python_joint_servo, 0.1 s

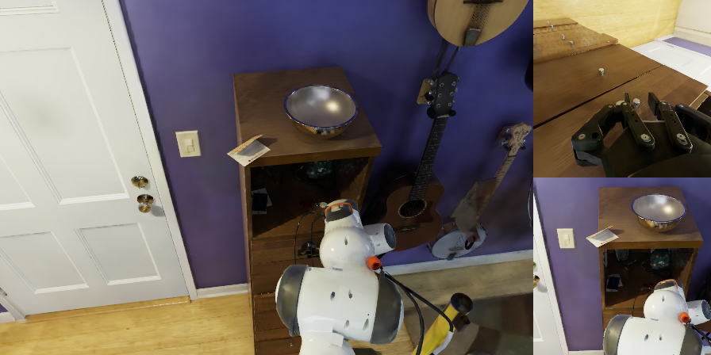R joints 0 11 -21 -131 65 128 -64, 552 -68 159, 36 58 -73, -5 80 60, 36. Camera -172 119 1278, 70 -5 -71, -7 -100 0
arm.servo_j([-0.002, 0.193, -0.363, -2.278, 1.140, 2.238, -1.123])
arm.gripper.move(0.036)

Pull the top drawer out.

arm.servo_j([0.013, 0.208, -0.350, -2.278, 1.164, 2.284, -1.130])
